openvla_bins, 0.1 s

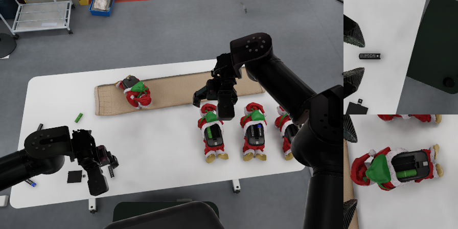R 155 -26 870, -1 41 91, -100 0 -1, 94. L -248 209 849, 1 47 88, -93 34 -17, 39. Camera 922, 1 -41 -91

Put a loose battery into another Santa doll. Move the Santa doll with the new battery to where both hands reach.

128 129 129 128 128 127 255 128 128 128 128 128 128 106
